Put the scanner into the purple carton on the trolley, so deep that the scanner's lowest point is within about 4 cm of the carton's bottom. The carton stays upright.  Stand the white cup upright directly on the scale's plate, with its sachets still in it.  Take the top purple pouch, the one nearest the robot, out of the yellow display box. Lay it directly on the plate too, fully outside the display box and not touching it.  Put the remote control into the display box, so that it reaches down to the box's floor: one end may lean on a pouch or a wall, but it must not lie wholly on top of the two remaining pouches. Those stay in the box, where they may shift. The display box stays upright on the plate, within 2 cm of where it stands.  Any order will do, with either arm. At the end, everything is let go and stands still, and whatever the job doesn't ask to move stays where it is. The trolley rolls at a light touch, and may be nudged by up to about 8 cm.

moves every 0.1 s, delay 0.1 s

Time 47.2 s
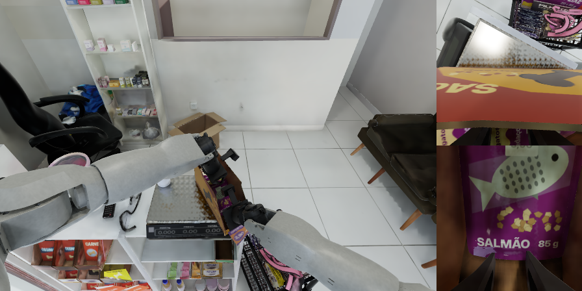C542 R509685360466577555585500552029e608635258 L501669385526595515548501412032e415589301 E500542

R500498501e508488513 L510493481498501497500e492490500
R503492499 L512490480497502496500
R505489494 L512490479497502496500
R510483484502499501500 L511493480498501496500
R512480473502497502500e534485491 L510494482499501497500
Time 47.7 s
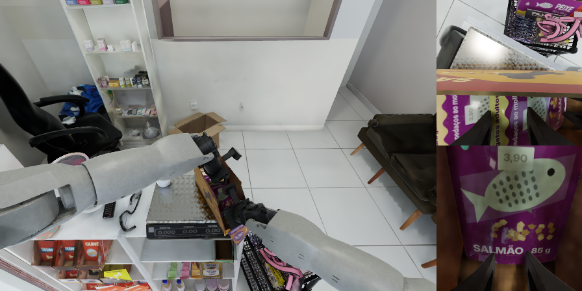C542 R510681360467575557586499551029e612632260 L504664380530594516548500412033e411586300 E500542

R511489476501497501500e529485495 L506498486e494492500
R516490479501495501500 L506497486498501498500e494489501
R519483479501493502500 L507493485498501497500
R514485482501495501500 L507495485498501497500
R525491490500493499500 L507497486499501497500
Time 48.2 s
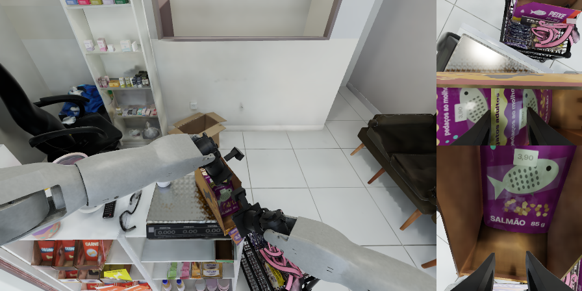C542 R515674350460572557582501558029e624627256 L506661377533593517548499412033e408584299 E500542

R528490491499487500500e538464502 L506498486
R524490494500490500500e532467504 L507499486499501498500e495493500
R536491506502493499500 L507499486499501497500e495491500
R534494503501490501500 L507497485499501497500
R531498499500491500500 L507498484
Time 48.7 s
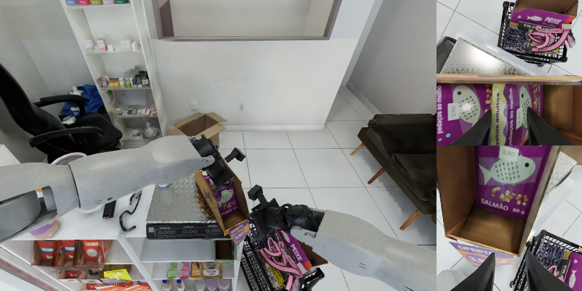C542 R526668348451570551572499570029e638614255 L507658374536591519548499412033e406583298 E500542

R538501505501493500500 L507500485499501498500
R538502506501492502500 L507501486500500497500
R540502507501492502500 L507501484499500497500
R539502507500493501500 L507502483499501497500e495495498
R534501506500494501500 L507503485e496493500
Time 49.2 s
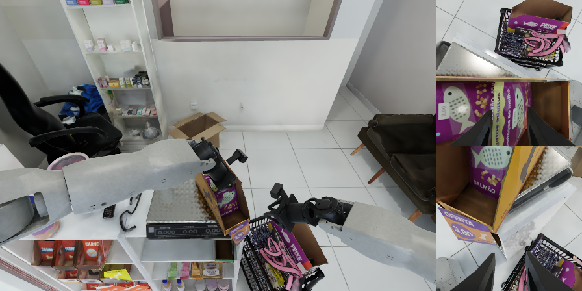C542 R543667350439567542556500583029e649603252 L510656370540589521548499413033e403584296 E500542

R526501505501495501500 L505502486
R520501502500496501500e506494494 L506502486498501499500
R514502499499497501500e504497495 L505503487
R511502499499498502500 L505503486
R509505496499498502500 L506503486498501499500
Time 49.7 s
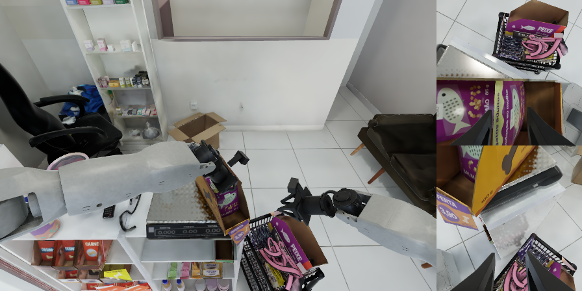C542 R553666354435565539550498587029e652599250 L511655367541588522548499412033e402583296 E500542

R511504498499499501500 L506503486
R510503498499499501500 L505504487
R507502498499499501500 L504504488
R504502497 L504504487
R502502496 L505503486e499496500
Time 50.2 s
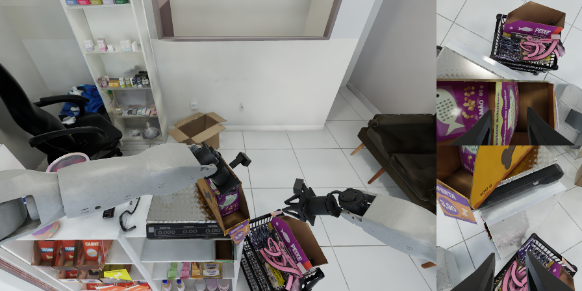C542 R557667354432564537546498589029e653598249 L513654365542588522548499412033e401583295 E500542

R500502495 L504504488e499495501
R500502496 L503503491
R500500498 L502504493
R500497500 L502504494
R500498500 L502504494
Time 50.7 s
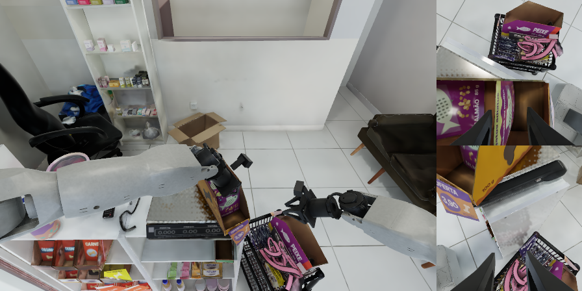C542 R558668353432564536546499589029e653598249 L513654363542588522548499412033e401582295 E500542

L502504493
L502504494
L501503495
L501503496
L501503496
L501503496
L501503496
L501503496
L501502496
L501502496
L501503496
L500503496
L500503496
L502503495
L502502493
L503502491
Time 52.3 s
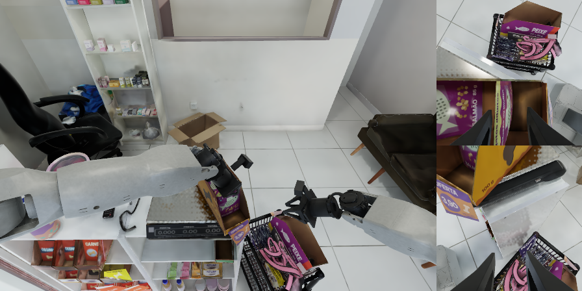C542 R558668353432564536546499589029e654597249 L514654362543588521548498412033e401582295 E500542

L504501489
L502499492
L500496495
L498493499
L497490502
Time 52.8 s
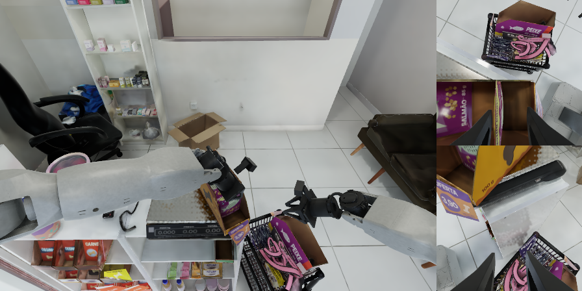C542 R558668353432564536546499589029e654597249 L516654358543588519547496412033e401582295 E500542

L496490507502499500518e497488502
L495490511503499500518e497487503
L493490514504499501510
L495489512504499501500
L495491513503499501500
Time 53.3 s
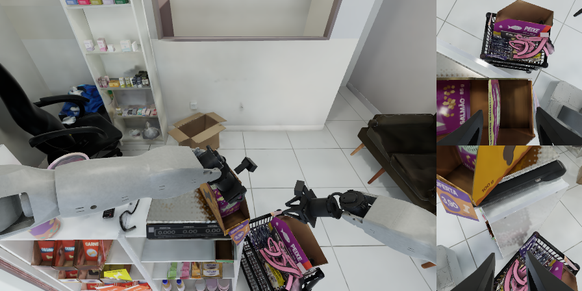C542 R558668353432564536546499589029e654597249 L516653357543588518546496411049e401580296 E500542

L494491514504500501500
L495491513504500501500
L498490510
L499491508
L499492508
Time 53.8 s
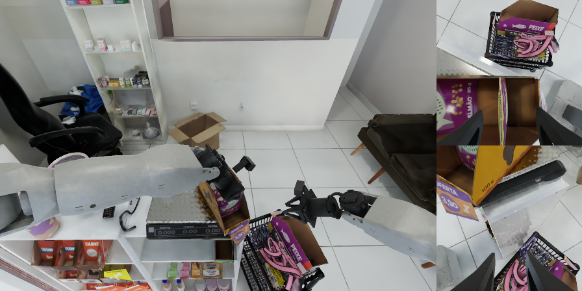C542 R558668353432564536546499589029e654597249 L514653359541589520546499411049e401579296 E500542

L498494506
L498495504
L499497502
L500498501
hold
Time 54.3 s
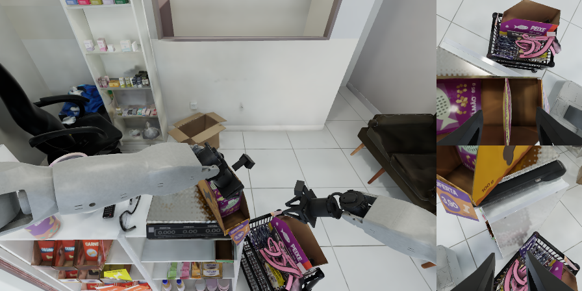C542 R558668353432564536546499589029e654597249 L514652360541589521546500411049e400579296 E500542

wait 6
L500502501
L499505501
L499513502
L499519502
L500524499
L502526495
L502519496e504515496
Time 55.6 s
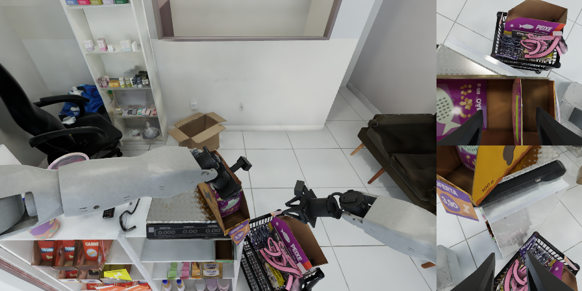C542 R558668353432564536546499589029e654597249 L512658363541588523547502412049e401581296 E500542

L502512497e503513496
L501507497498499499460
L500504497499500500460
L501502498499500500465
L501500499499500500485
